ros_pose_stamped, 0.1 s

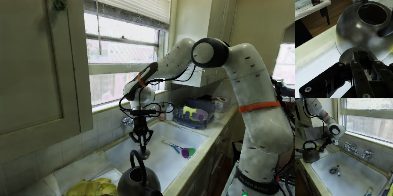R 435 165 162, -62 45 -64, 59 80 -1, 16. Camera 13 621 609, 64 -72 -28, -74 -67 3
pose: {position: {x: 0.4354, y: 0.1654, z: 0.1616}, orientation: {x: -0.286, y: -0.859, z: -0.127, w: 0.405}}
gripper: {position: 0.0163}

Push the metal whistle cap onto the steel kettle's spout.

pose: {position: {x: 0.3837, y: 0.1723, z: 0.1837}, orientation: {x: -0.469, y: -0.778, z: -0.193, w: 0.371}}
gripper: {position: 0.0001}
